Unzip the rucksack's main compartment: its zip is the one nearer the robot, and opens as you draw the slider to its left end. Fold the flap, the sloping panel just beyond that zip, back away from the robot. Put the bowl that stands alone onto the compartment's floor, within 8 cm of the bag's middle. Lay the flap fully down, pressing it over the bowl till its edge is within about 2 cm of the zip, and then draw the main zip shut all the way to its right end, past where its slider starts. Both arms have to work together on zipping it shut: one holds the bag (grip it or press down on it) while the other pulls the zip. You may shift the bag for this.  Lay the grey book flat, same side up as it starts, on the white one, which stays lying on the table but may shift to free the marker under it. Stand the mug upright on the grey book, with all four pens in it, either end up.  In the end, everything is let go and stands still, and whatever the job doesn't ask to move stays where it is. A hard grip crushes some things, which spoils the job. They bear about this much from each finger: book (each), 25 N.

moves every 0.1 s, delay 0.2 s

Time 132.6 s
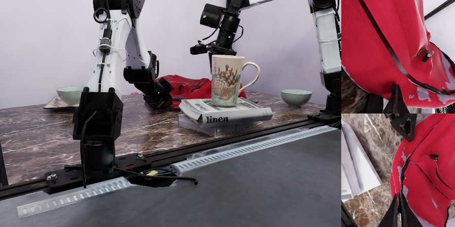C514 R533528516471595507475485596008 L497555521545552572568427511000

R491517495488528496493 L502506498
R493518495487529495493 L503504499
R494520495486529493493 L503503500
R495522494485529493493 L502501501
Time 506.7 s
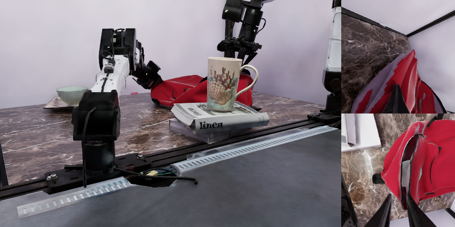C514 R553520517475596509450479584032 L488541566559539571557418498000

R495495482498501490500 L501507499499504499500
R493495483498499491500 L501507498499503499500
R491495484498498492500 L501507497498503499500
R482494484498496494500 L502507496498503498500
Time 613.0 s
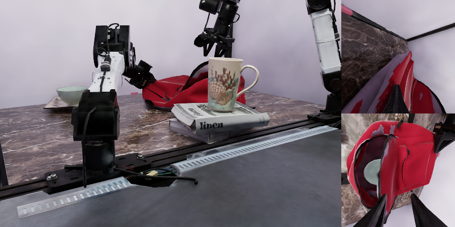C514 R533513536469591528438458566050 L481540565558536573548413505000

R504505504500500497500 L499503500
R504506503500500496500 L499503500
R504506503500500496500 L499503500
R504506502500500496500 L499503500
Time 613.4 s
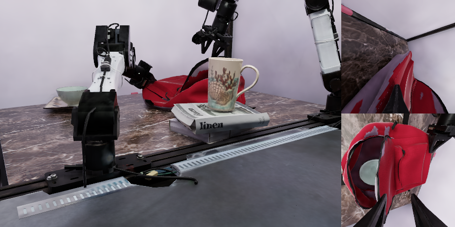C514 R532513536468590529438457566050 L481540565558536573548413505000

R505506502500500496500 L499502500
R505504501 L499503500
R504502501 L499503500
R502500500 L499502500
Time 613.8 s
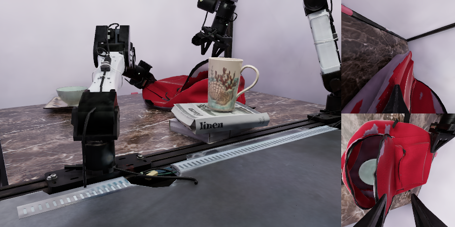C514 R533514537470591528437459566050 L481540565558536573548413505000

R501500500 L499502500
L499502500
L499502500
L499502500
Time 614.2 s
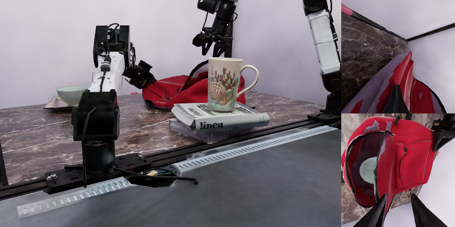C514 R533514537472592529437460566050 L481540565558536573548413505000

R510493494497501497506 L499502500
R521485487495502492506 L499502500
R518482483496502497500 L499502500
R512485480498502502500 L499502500
R508499481499502505500 L499503500
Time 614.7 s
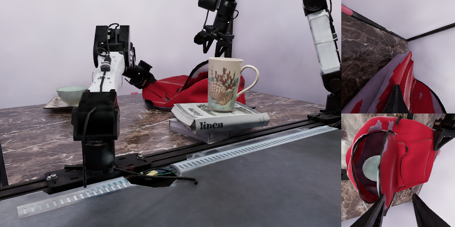C514 R536510536474593528436462566055 L481540565558536573548413505000

R504502479500500508500 L499502500
R499508484501499508500 L499503500
R494513490501498508500 L499502500
R492515498501499505500 L499502500
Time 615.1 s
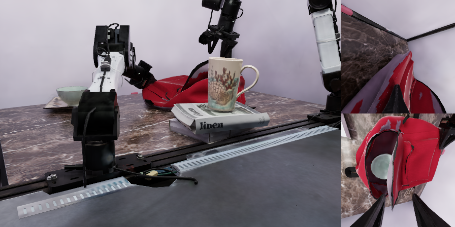C514 R540514532475593527435463567055 L481540565558536573548413505000

R491514502501498502500 L499502500
R488505508 L499502500
R486504514502499501500 L499502500
R481496519503499502500 L499502500
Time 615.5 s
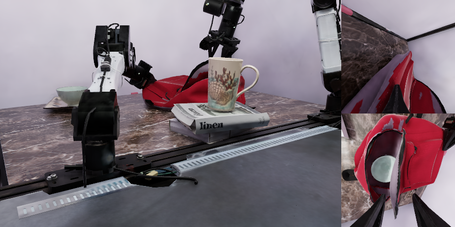C514 R539517532474593527435463566055 L481540565558536573548413505000

R477486523505500504500 L499502500
R474478525506499507500 L499502500
R473477526507499507500 L499502500
R471480527508499508500 L499502500
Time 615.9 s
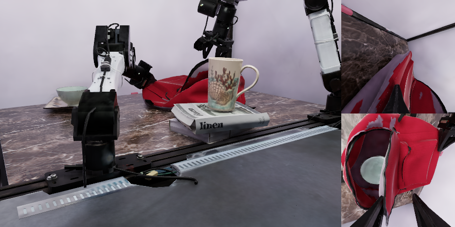C514 R531514539470590531436457564055 L481540565558536573548413505000

R469483529508500509500 L499503500
R477489521506500507500 L499502500
R472487524508500510500 L499502500
R468486527509500512500 L499502500
